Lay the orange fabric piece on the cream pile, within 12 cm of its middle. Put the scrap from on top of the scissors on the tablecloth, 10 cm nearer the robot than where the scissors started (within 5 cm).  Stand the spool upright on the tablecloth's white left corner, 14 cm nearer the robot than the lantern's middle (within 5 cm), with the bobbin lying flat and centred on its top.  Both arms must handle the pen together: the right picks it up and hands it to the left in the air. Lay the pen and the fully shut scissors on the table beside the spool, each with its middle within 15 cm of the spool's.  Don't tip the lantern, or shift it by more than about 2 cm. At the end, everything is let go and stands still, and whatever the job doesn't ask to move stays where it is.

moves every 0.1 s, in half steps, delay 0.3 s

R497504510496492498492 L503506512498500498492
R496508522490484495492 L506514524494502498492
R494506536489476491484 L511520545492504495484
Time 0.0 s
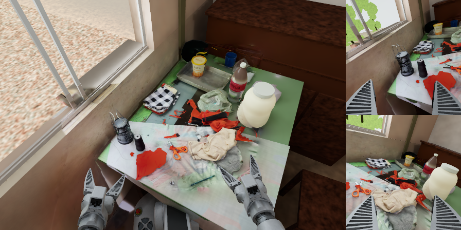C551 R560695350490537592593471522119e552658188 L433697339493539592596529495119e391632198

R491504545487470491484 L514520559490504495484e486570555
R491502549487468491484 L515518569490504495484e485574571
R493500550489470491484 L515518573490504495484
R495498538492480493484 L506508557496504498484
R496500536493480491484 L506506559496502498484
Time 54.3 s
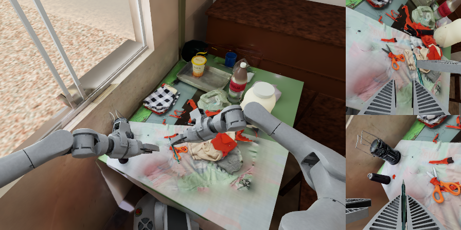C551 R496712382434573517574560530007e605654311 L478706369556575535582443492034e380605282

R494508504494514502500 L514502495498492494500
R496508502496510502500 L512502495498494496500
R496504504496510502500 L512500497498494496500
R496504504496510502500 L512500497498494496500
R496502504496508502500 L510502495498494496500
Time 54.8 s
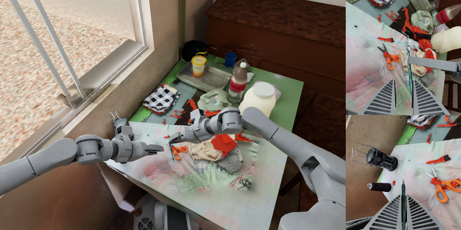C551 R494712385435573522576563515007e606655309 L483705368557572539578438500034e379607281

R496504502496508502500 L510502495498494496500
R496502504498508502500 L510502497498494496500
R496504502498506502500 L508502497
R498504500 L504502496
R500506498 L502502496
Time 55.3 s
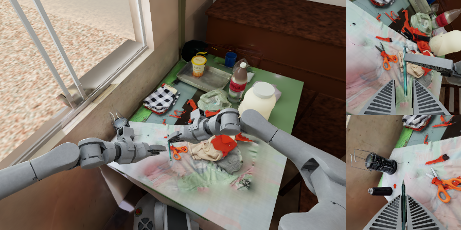C551 R493712386435572525576565508007e606656308 L486705368558570541576435503034e379607280

R500504498 L500504498
R500504498
hold
hold
hold
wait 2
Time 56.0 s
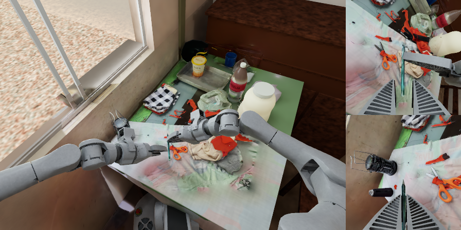C551 R492712386435572525575566506007e606657307 L487705367558570542576435504034e379608281

L508510507
L517522513
L514516507
L512516507
L511516511
L511516509
L512514507
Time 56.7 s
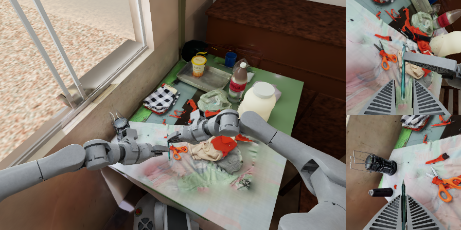C551 R492712386435572525575566505007e606657307 L489708369558570542575434505034e381609285

L508510507
L506506506
L504506506
L506506506
L506508506
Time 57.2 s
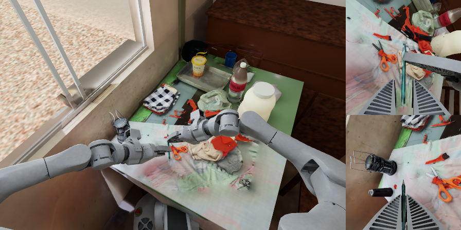C551 R492712386435572525575566505007e606657307 L491711370558570541575435506034e382610289

L506508504
L504506504
L502502502502500500495e505490508
L502500502502500500495e504490506
L503484512504500500492
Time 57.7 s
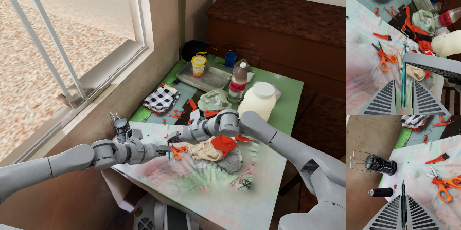C551 R492712386435572525575566505007e606657307 L493713371558570541575435506034e383610291

L503490508502500500492
L502494504502502500492
L500498500500500500492
L500500500500500500492
L500500500500500500492
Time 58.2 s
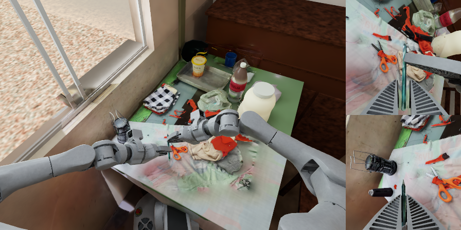C551 R492712386435572525575566505007e606657307 L493713372558570542575434506022e384609292

L500500500500500500494
L500500500500500500495
L500500500500500500495
L500500500500500500495
L500500500500500500495
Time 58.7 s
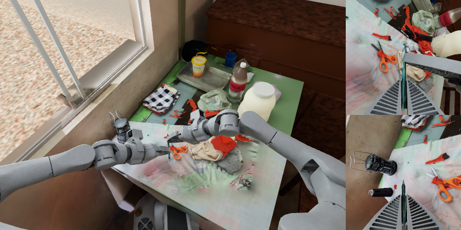C551 R492712386435572525575566505007e606657307 L493713372558570542575434505008e384609292

L500500500500500500506
hold
hold
hold
hold
R500500500500500500525
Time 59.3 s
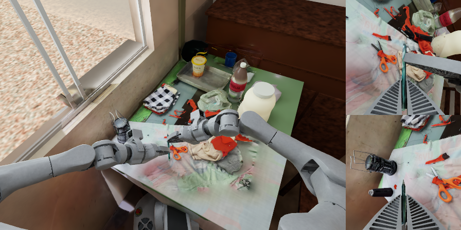C551 R492712386435572525575566505007e606657307 L493713372558570542575434505007e384609292

R500500500500500500525
R500500500500500500515
hold
hold
hold
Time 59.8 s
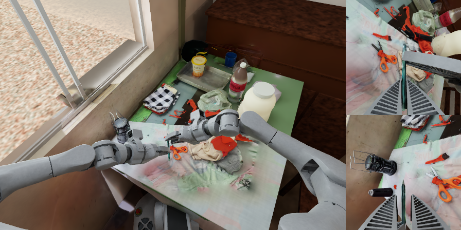C551 R492712386435572525575566505029e606657307 L493713372558570542575435505007e384609292

hold
R518486495500498498515 L486508501500500506500
R537470491500498498515 L472518502499498512500
R530486500507488490509 L454530503498498522500
R515514509513480481500 L444538504496498528500
R503518508511482485500 L458528503498498522500
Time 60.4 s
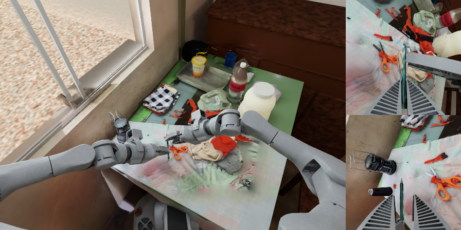C551 R494711385436572525576565505040e607656307 L491714372556572542577436506007e384609292

R495522510509482485500 L456530503498498522500
R497534516511480481500 L444536504496498528500
R493530514511482485500 L449530507498498526500
R491530511511480485500 L450532505498498526500
R493538514511478481500 L441538506498496528500
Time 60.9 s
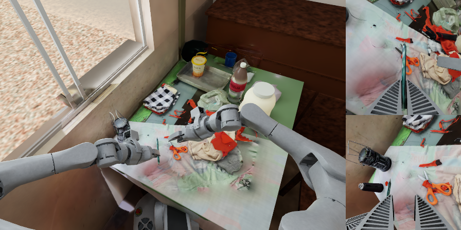C551 R498715388442578523582554521044e604654312 L478723372538583541588454509007e386607295

R491530511511480485500 L449532509498496524500
R493530512511480485500 L449532507496498526500
R495538514511480481500 L442540504496498530500
R493530512509482483500 L452536503496498524500e524510530
R491530511511480485500 L460546501498498522500
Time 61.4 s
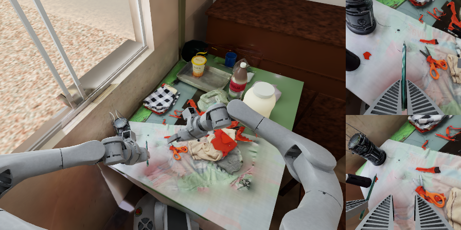C551 R497723391450584522583539540044e595654318 L464731374517590540596476513007e390607301

R495536516513478483500 L462556503498498522500
R495532510509482485500 L470554498497498518500
R495528510509484485500 L482548497497498508500
R497528512509484485500 L492544497e525506522
R495524510507484486500 L494540498e525502522
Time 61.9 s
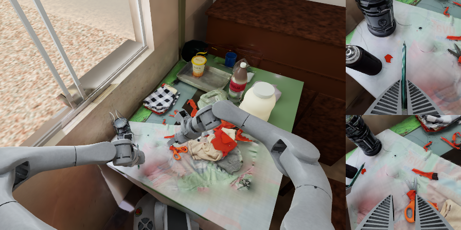C551 R496733395459588523580522556044e587653323 L453742375497592538599497515007e397609309

R497518510507488488500 L499520510
R498510506505492492500 L500512506
R500510504504492494500 L498510498
R504512506505492492500e495484510 L498508498
R502512506505494492500e493482510 L498508500e519488513
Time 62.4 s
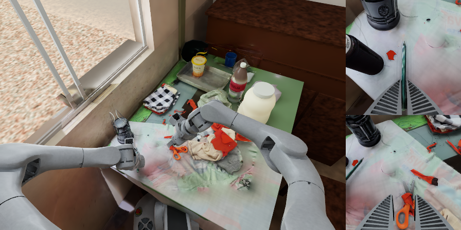C551 R495739398466591525574510566044e581653326 L451751375495593537599499516007e401611313

R497500514504496494500 L500508500e521484515
R497504508504494496500 L503494510
R500508506504494494500 L502498506
R502508506504494494500
R502506506502496496500 Le515488511
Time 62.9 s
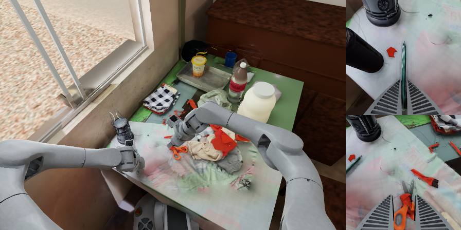C551 R495742399469592526571504570044e579651327 L451753374495593537599500516007e404610315

R502504504 L498504500500500500515e515488509
R502502504 L501494508502500500515
R504500502 L500500502500500500510
R504500502 L496504498
R504500502 L498504496
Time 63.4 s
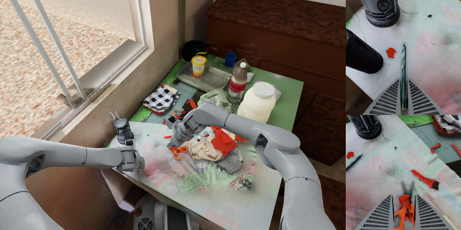C551 R494743399471592526569501572044e577650328 L451753375495593537599499516015e406609316

R504500502 L500502496
R504500502
hold
hold
hold
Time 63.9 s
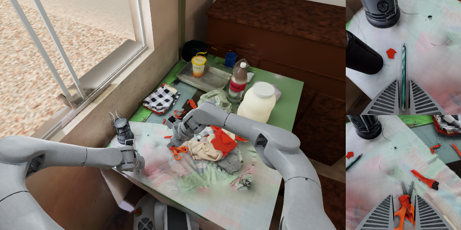C551 R494743399471592526569501573044e577650328 L450753375494593537599500516020e406608316

hold
R502520500500494498500 L500486494
R502540502500488498500 L501472488
R496540502500492502500 L497460486
R494532504 L495454486
R496526500 L491446483e487454481
R496520496 L487442481e486446477
R496512496 L478436496502502500540
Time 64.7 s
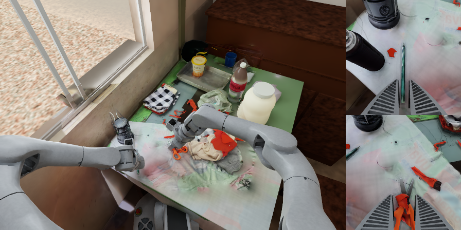C551 R495749400470592525565500576044e576651327 L451747372495593537599499516020e403604314

R496510496 L466440500502504500540
R496506496500500500476 L456446499502506500532
R498504496500500500476 L456446503502506500514
R498504496500500500490 L452448505502506500507e474458448
R496504496500500502494 L453452507502506500500e477462450
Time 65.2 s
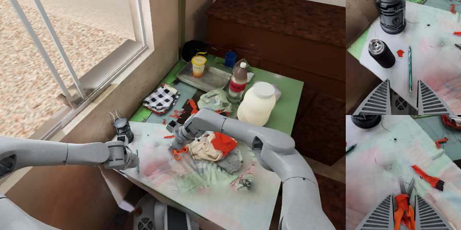C551 R495752400470592525565500576044e576652327 L446736368495593536599500515055e398595307

R498502498500500502495 L471460512
R500494498500500500495 L473470510
R500488498500500500505 L472476504502504502500
R500484500 L472476506
R500484502 L482482505
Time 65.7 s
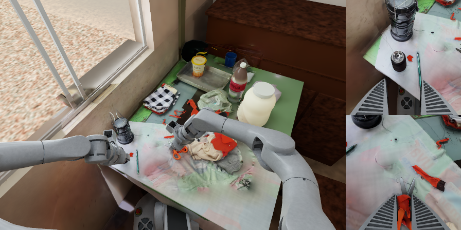C551 R495753400470592526565500576027e576653327 L435725368497593537599499510068e391587295

R498466504 L474478504500502500500
R498452504 L464472502500504500500
R498462506 L474478504
R498482506 L490488505e491506485
R498492504 L496498502
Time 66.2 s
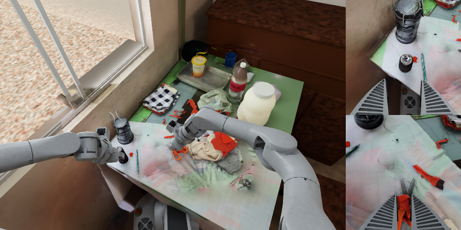C551 R495749399470592525564500576027e577652327 L429720368497593537600500508068e388585289

R498492504
R498492504 L496502500
R496492504 L496502500
R498494502
R498496500
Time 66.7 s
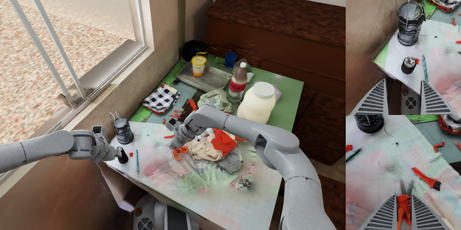C551 R495747400470592526564500576027e578650328 L427718368498593538600499508068e386585285

hold
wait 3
R501500484
R504500466
R508506442
R511508427
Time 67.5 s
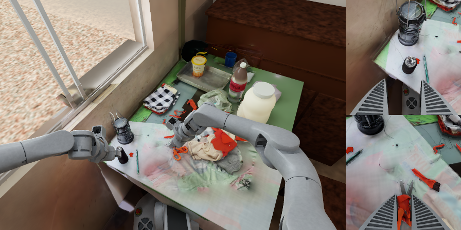C551 R495745400470592526565500576027e578650327 L427718368497593538600500507068e386585285

R511510433
R511512435
R508510436
R506510440
R505508452
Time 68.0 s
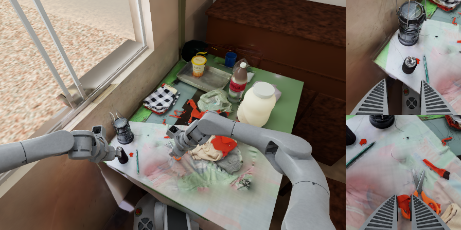C551 R496745386470592526565499576027e586653323 L427718368497593538600500507068e386585285

R502506474
R501514486
R501522490
R503526490
R503524488
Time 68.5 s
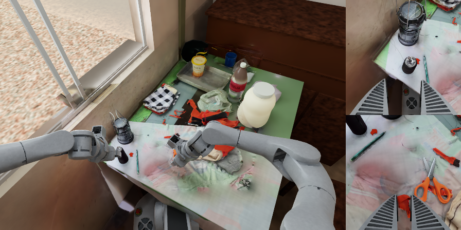C551 R497746375470592526564500577027e591656319 L427718368497593538600500507068e386585285

R501522488
R503520490
R503518492
R503514492
R502516494
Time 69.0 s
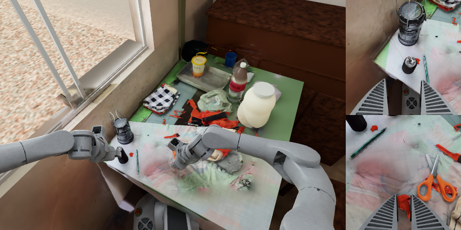C551 R497749374470592526565500576027e592657318 L427718368497593538600500507068e386585285

R502518496
R500516496
R500512496498500498514
R500510496498500498512
R502508494500498500507
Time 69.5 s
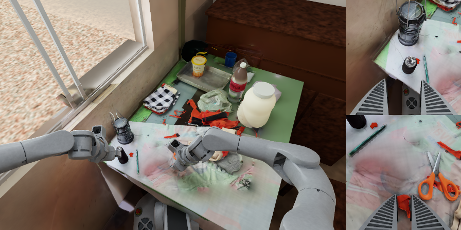C551 R497751373470592526565500576027e592658317 L427718368497593538600500507068e386585285

R502506494
R504506498
R500504500
hold
hold
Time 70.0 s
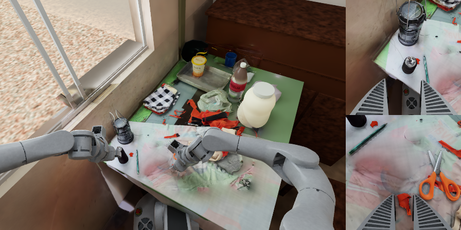C551 R497752373470592525564500577037e592659317 L427718368497593538600500507068e386585285

hold
hold
R500488500
R500474500
R507460519496502494540
R513450541493504489540
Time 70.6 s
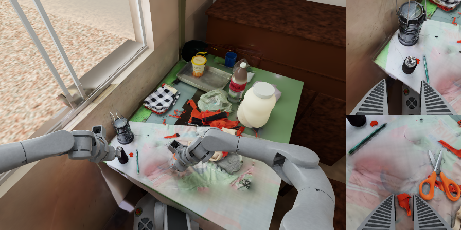C551 R497753373470592525564500577037e591658318 L427718368497593538600500507068e386585285

R514462561493504487538
R514478563493504487520
R509488551493504489510
R505492536493502489500
R506492532495502492500e460458529
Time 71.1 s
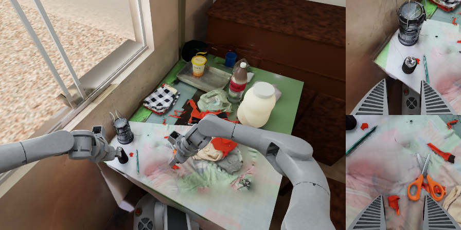C551 R501746380477595521566499575087e585653324 L427718368497593538600500507068e386585285

R506492528496500494500e470456526
R498482534500502496500
R500486528
R503492516498500496500
R505496512e481470513
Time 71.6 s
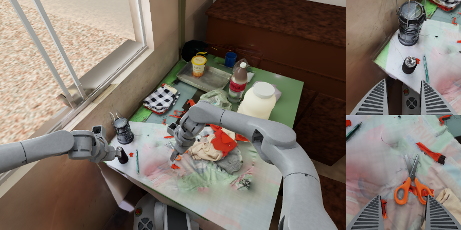C551 R503747388485598516568499573092e575646330 L427718368497593538600500507068e386585285

R503494512498500496500e483466513
R494484522
R495486518498502500500
R499494510
R502494506
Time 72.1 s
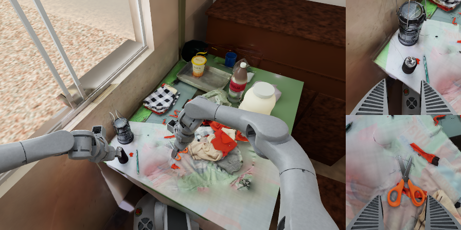C551 R505746391489598514568497573092e570641333 L427718368497593538600500507068e386585285

R502496502e502486504
R502496502e502486504
R492490505
R496496500
hold
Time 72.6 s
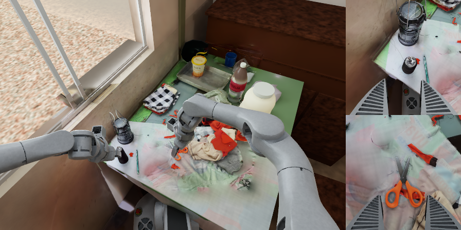C551 R505746393490599513569497573092e568639333 L427718368497593538600500507068e386585285

hold
hold
hold
hold
hold
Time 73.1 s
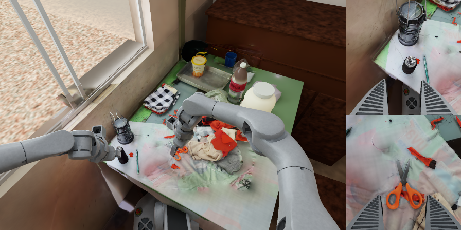C551 R504745393489598514569498573092e568638334 L427718368497593538600500507068e386585285

R500516502
R498532504500498500500
R502538504
R502538500
R502528500
